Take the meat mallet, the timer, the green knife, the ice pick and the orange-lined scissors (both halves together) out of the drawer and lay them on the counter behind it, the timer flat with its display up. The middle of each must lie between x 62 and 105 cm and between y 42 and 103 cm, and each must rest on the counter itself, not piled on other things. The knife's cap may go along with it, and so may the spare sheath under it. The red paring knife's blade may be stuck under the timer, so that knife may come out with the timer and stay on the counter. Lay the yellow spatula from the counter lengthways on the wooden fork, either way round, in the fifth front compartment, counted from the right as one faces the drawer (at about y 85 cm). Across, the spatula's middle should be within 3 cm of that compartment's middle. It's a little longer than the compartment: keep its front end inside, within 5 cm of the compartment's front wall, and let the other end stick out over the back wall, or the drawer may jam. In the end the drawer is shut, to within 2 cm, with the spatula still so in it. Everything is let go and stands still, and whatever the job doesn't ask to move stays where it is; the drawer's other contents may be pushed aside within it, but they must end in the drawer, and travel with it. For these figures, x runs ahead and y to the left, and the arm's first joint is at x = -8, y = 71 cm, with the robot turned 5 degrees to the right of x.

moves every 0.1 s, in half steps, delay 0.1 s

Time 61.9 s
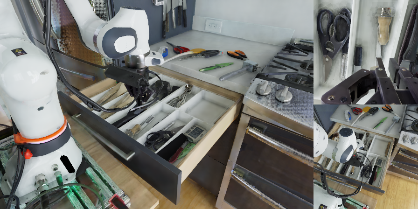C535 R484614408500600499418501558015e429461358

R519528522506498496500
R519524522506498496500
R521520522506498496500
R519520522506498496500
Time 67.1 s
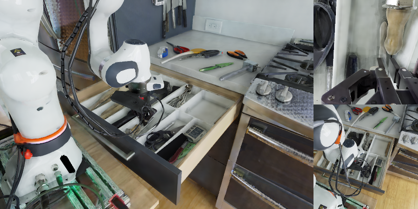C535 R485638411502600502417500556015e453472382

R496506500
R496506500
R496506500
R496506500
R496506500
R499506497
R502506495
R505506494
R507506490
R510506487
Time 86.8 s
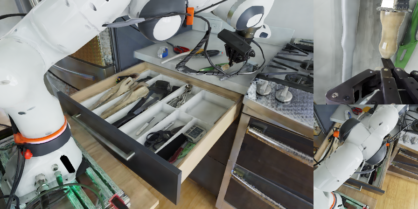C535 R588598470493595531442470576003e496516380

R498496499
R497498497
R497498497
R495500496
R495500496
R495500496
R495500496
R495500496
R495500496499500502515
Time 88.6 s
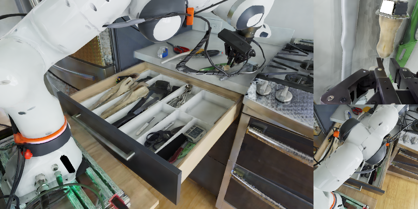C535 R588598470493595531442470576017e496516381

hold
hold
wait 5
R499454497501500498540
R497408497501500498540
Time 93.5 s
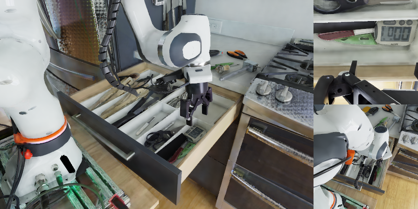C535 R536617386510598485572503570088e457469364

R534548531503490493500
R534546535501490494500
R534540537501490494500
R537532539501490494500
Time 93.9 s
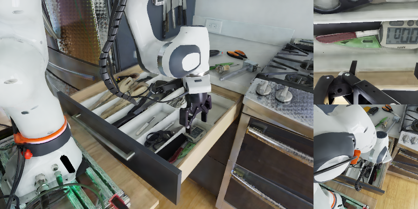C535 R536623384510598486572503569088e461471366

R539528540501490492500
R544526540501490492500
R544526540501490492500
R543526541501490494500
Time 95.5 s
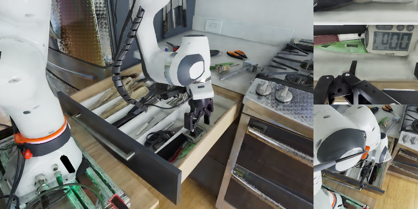C535 R541630389514598487569500573088e469476370

R495496498
R494496499
R494496499
R494496499
R494496499
R494496499
R494496499
R497518501504498495500
R499540502510496493500
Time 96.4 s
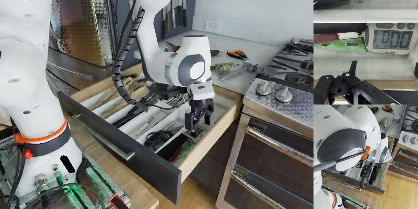C535 R542630388514598487569500572088e469477370

R500552500507496494500
R499562497
R503556499
R506550501
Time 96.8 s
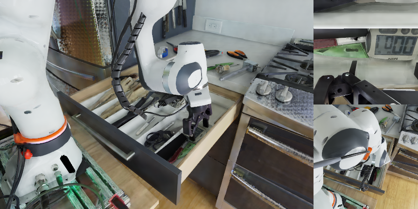C535 R541635388517598491568495573088e471479371

R507540499
R506534496
R498526490
R491522487
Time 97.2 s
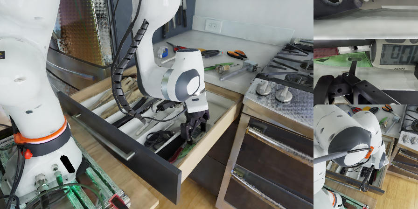C535 R539639388517598491568495574088e474481373

R482518481
R476514476
R472514470
R467512465
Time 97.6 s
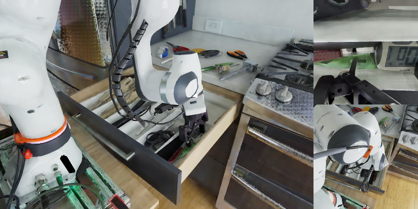C535 R538640386519598492567493574088e474482375

R465512462
R461512460
R467510467
R472508474
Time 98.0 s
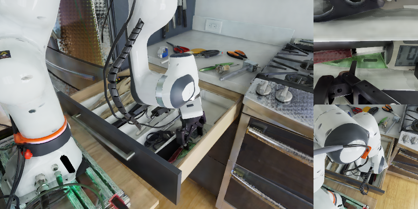C535 R535640383519598492567493574088e473481375

R480506482
R486502487
R492498490
R496494489
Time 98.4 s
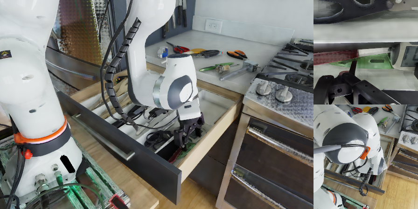C535 R533640382519598492568493573088e473481375

R506484492
R513476495
R525474503
R535476509
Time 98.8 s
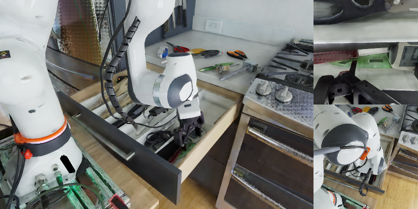C535 R533639382518598492568493573088e472480374

R541482512
R540488514
R534494511
R526498505
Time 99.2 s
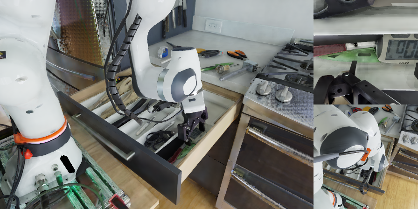C535 R537636385519598492568493573088e471479371

R524500500495498506500
R525502498492498507500
R527502499491498509500
R529504500490498508500
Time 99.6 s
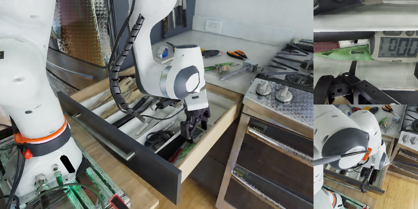C535 R539635386518598491568494573088e471479371

R526506501491498509500
R520508500492498507500
R514510498495498506500
R511512496497498507500
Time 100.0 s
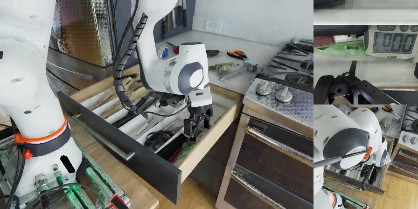C535 R542634387517598489568497573088e472479371

R509512495497498507500
R511512496497498507500
R510510498
R507508499
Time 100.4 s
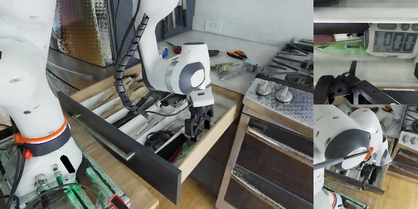C535 R542635387515598488568499573088e472479371

R504506500
hold
hold
hold
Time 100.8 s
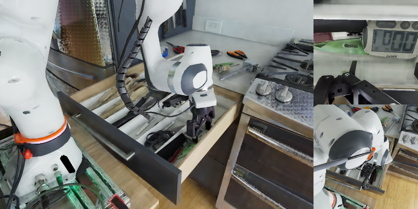C535 R543636387514598487567500574088e474480371

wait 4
R498496499
hold
hold
R489496504504500495500
R481494507509500491500
R481506507509500491500
R480520504508500493500
R484526502505502494500
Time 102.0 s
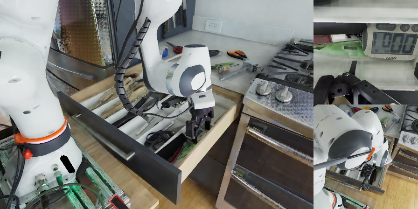C535 R542637387515598489567498574088e474481371

R489532504504502495500
R488532501
R487530501
R480524495
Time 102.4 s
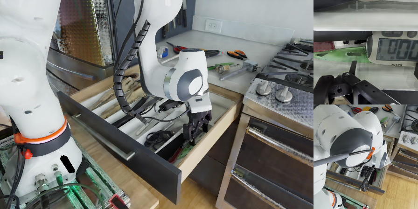C535 R541639387516598490567497574088e475482372

R472520489
R462518483
R455518478
R451518473
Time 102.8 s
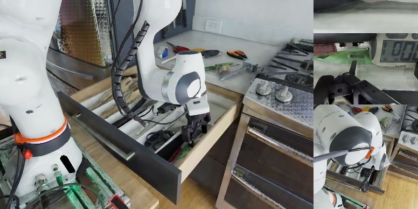C535 R540640386517598491567495574088e475482374

R448518470
R445516466
R444516464
R447514472
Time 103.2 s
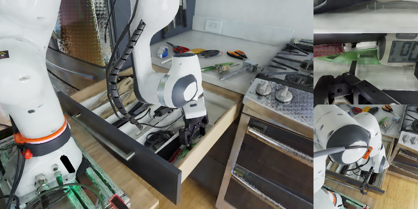C535 R537640382519598492567493574088e474482374

R453512479
R460510486
R466506493
R472502494
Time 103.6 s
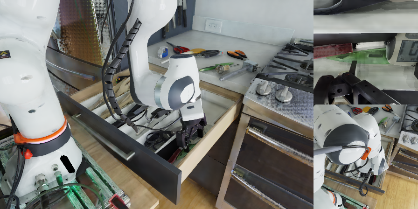C535 R535640380519598492567494574088e473481374

R477498496
R486488498
R494480499
R509476513
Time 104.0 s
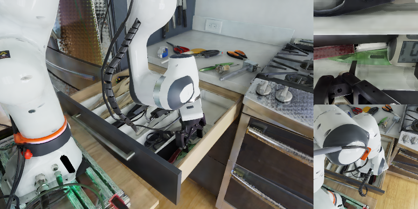C535 R534640380518598491567494574088e473481374

R523476522
R532478526
R533484524
R523490517
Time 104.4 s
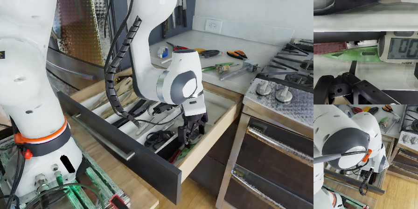C535 R537637383517598491568495573088e472479371

R520494514497498501500
R517496510497498503500
R518498508496498505500
R520498509494500504500
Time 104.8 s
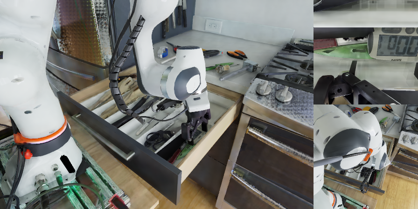C535 R540636385516598490568496574088e472479371

R522498510494500504500
R521500512494500504500
R516502509
R511504505
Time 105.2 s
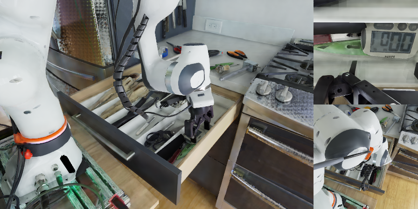C535 R542635386515598487568499573088e472479371

R506508501
R504508500
R504508500
R504508500
R504508502
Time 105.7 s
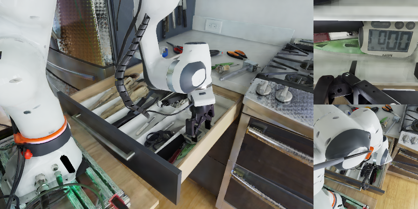C535 R543635387514598487568500573088e472479371

R504508502
R502506501
hold
hold
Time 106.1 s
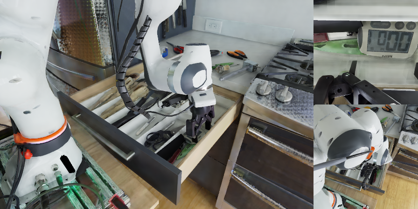C535 R543636387514598487568501574088e473480371

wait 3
R503510499503502499500
R504520500503506499500
R504522500503506499500
R504526502
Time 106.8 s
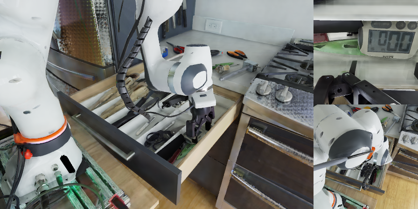C535 R543637386513598486568501573088e474481371

R505528502
R505526504
R504522506502508496500
R500518509502512496500
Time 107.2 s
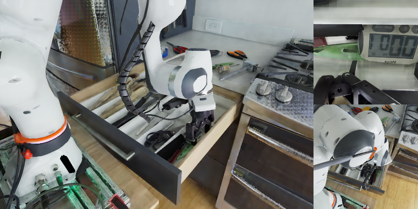C535 R543640386512598486569502573088e476483372

R499512513502516496500
R494508517500518496500
R495504515500516496500
R497502512500512496500
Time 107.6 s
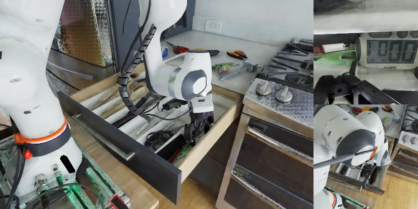C535 R542642387511598486572501569088e477484373

R497502507500508496500
R498502505499506497500
R498502505
R498502505
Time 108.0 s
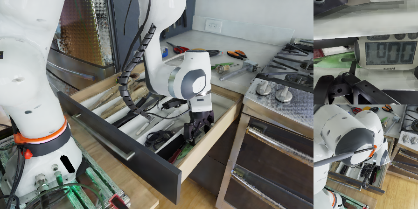C535 R542642388512598486574501567088e477484374

R498502505
R498504505
R497504503
R497504503
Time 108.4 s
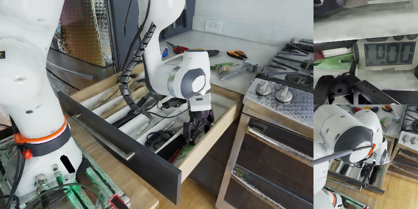C535 R542642388512598485576501565088e476484375

R497504503
R497504503
R497504503
R497504503
R497504501
R497504501
R497504501502500501460
R497504501502500501460
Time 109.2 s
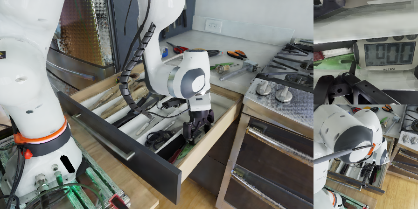C535 R542641388513598485576500565087e476484375

R496504500502500501460
R496504500502500501460
R496504500502500501460
R496504500
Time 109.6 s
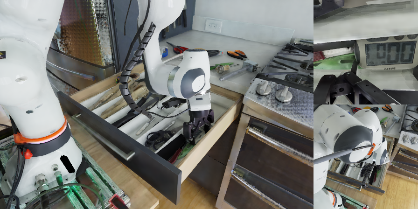C535 R542641388513598485576500565085e476484375

R496504500
R496504500
R496504500
R496504500
R496504500
R496504500
R496504500
R496504500
R496504500
R496504500
R496504500
R496504500
R496504500
R496504500
R496504500
R496504500
R496490500
R496474500
R496450500
R496428500
R495396496
R494368493
R493354501497490501490
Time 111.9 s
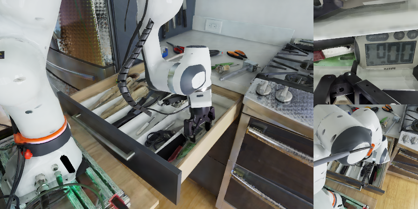C535 R543637389513598486576499564085e473481373

R492348507497480501490
R490358517497466501490
R487370523497456501490
R488382525497450503490
